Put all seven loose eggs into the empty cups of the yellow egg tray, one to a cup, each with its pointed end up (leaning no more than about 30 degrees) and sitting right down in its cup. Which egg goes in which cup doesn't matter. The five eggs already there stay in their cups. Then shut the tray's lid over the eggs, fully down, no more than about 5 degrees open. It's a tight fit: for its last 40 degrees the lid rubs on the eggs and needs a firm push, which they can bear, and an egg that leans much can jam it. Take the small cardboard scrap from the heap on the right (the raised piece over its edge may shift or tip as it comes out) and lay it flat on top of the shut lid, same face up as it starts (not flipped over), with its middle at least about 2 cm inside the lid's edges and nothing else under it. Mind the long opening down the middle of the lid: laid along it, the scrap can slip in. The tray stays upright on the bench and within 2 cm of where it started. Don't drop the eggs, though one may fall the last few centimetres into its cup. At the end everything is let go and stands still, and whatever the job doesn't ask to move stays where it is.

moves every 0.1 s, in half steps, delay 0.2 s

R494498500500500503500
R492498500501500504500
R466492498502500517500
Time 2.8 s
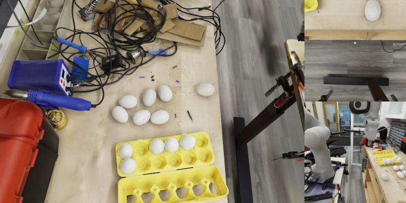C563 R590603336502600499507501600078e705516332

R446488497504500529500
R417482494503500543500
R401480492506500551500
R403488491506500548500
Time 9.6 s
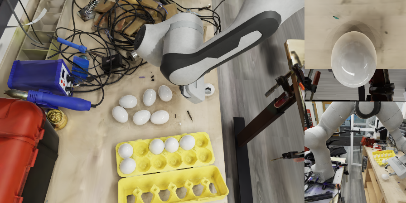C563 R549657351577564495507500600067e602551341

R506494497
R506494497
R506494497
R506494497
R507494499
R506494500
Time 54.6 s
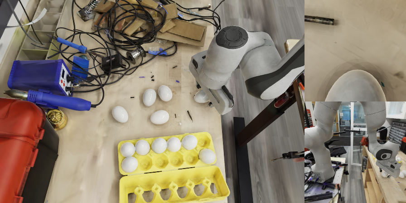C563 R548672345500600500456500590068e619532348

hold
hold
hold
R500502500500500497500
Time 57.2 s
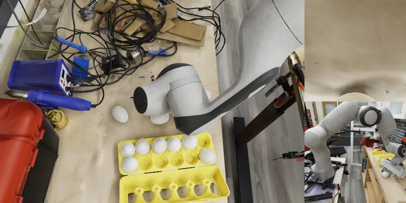C563 R546672344571560536456499590065e597561332

R500496503
R500494500
R501494499
R503496497
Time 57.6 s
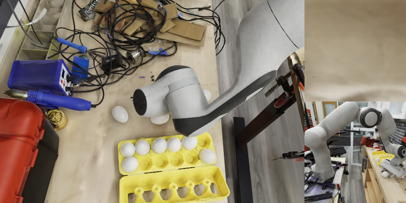C563 R546673344572560536455500589065e596562332

R503496497
R503496497
R503496497
R503496497
R503496497
R503496497
R504498496
R506498497
R506500497
R506500497
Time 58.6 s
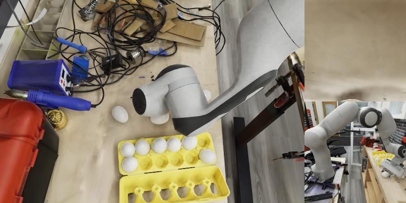C563 R545673344571560536455500589065e596562332

R504500499
R503500500
hold
hold
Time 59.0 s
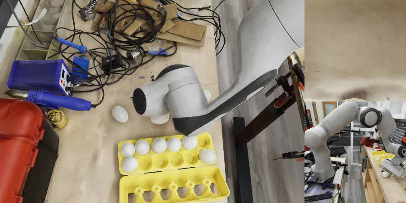C563 R546673344572560536455500590065e597562332

hold
R500502500500500500475
R500502500500500500475
R500498500500500500488
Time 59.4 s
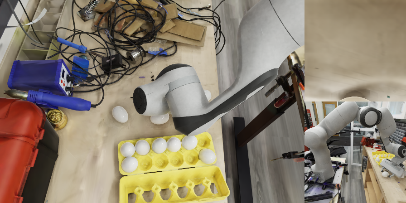C563 R546673344572560535456500590059e597561332

R500494500
R500486500
R500478500
R500470500500500500506
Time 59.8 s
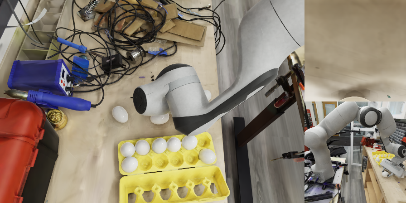C563 R546672344572560535456500590044e597561332

R501464499
R500450494500498503500
R500438492497498506500
R493404468486490523500
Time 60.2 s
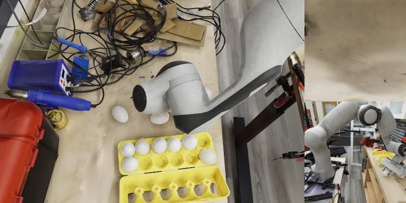C563 R546669344571560535456500590044e598558332

R489372446477484543500
R479370411460476569500
R480376386447470588500
R487414372435466599500
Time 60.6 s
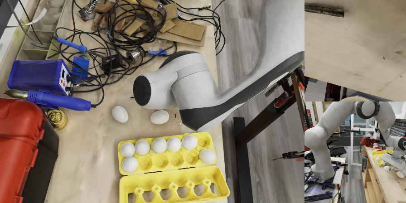C563 R543660340565568534453500588044e602550332

R495450375433466596500
R507482415451474568500
R500500416444472567500
R482508400435470572500
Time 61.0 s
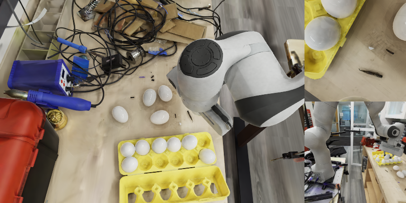C563 R536644317514598510439501579044e623526333

R469508391430468571500
R476504422449476554500
R474510426451478547500
R467506446461486535500
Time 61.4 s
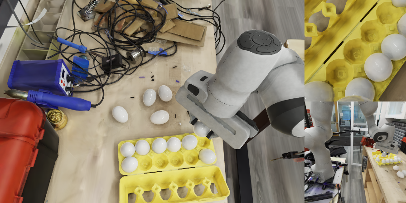C563 R535643302480595477427502569044e629523338

R462506446462488532500
R462506448462490529500
R468508459469492520500
R475508469477494513500
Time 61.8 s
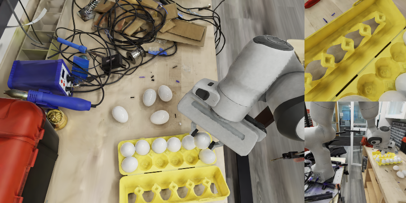C563 R534643295466585459422499562044e625528351

R477514480485496508500
R475516485493498507500
R477534486495498507500
R477556486497498506500
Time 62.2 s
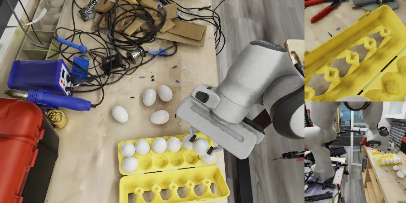C563 R533644292463579451421501561044e620535360

R477584486497496506500
R475604485496496504500
R473594482494496505500
R470578481494496505500
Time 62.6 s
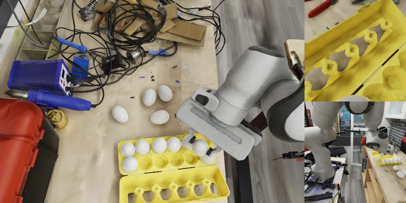C563 R534650292463579451421501561044e617539362

R468558483494496505500
R468542486497496506500
R470532487498498507500
R472528487498498507500
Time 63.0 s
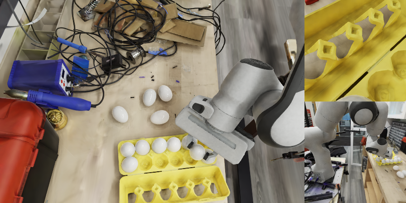C563 R534660292463578450421502561044e611547364

R474526486500498506500
R475526485500496506500
R475524487500496506500
R475522487500496506500
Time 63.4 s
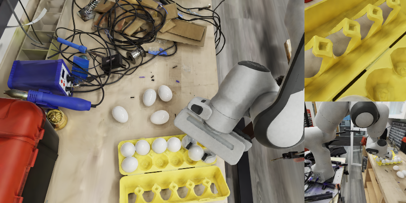C563 R533662292463578450421502561044e610549364

R475520487498496507500
R475518487498496507500
R477518486498496507500
R476518489498498504500
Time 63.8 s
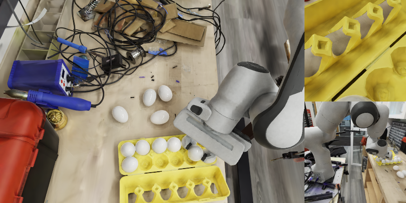C563 R533663292463578450421502561044e610550364

R479518489
R485514492
R490506492
R497500497
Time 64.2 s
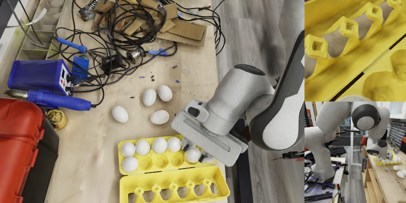C563 R531665291462577449420501560044e608552364

R500496500
R503494503
R503494503
R503494503
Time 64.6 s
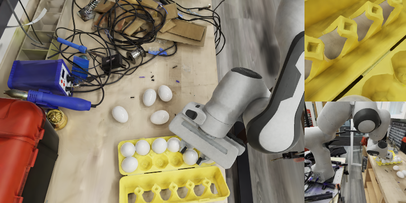C563 R530666290462577448420501560044e607554364

R503494503
R503494503
R503494503
R503494503
R503494503
R504496502
R506498500
R508500500
R508500500
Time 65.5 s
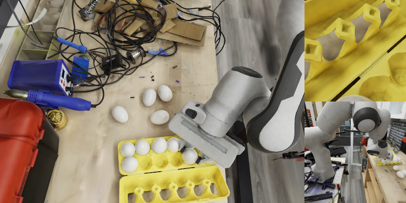C563 R529665290461577449420500560044e607554364

R507500499
R506500500
hold
hold
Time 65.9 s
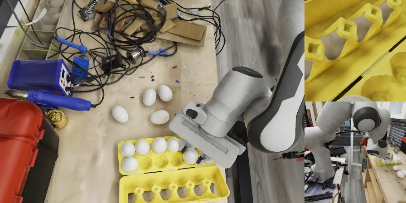C563 R530665290462577449420500560044e607554364

hold
hold
hold
R499500501500500500514
R499500501500500500508
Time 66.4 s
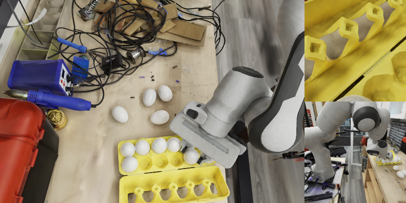C563 R530665290462577449420500560044e607553364

R499500501500500500505
hold
hold
hold
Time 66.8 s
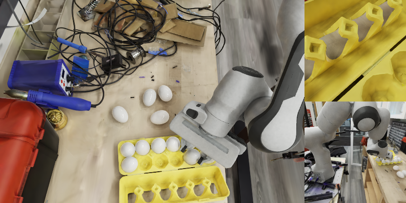C563 R530665290462577449420501560047e607553364

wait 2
R500492500
R500484500
R498452504
R497420506501504499500
